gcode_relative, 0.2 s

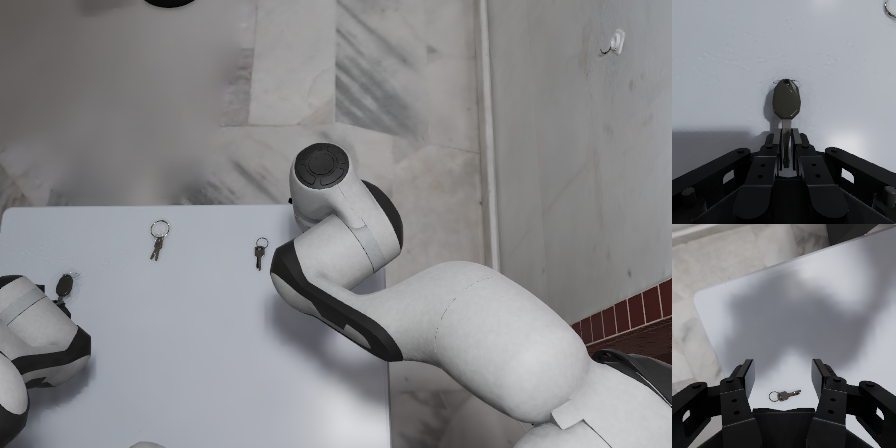R 438 22 190, -1 0 -100, -97 25 1, 50. L 336 534 56, 43 -2 -90, -5 -100 -1, 8. Camera 126 -5 1239, 31 1 -95, 3 -100 0

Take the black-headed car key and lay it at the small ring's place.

T1 G91 G1 X0.3 Y0.0 Z-0.3 A0.0 B0.0 C0.0 S50.4
T2 G91 G1 X-9.0 Y-0.1 Z-9.0 A0.0 B0.0 C0.0 S0.0
